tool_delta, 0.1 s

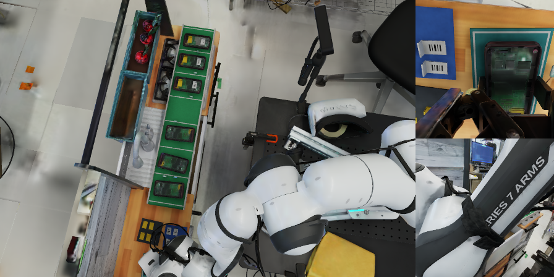R -169 1272 -158, -18 98 1, -5 0 -100, 59. Camera 1291, 0 97 25, 100 0 0

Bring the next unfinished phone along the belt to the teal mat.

R500499499500500501460
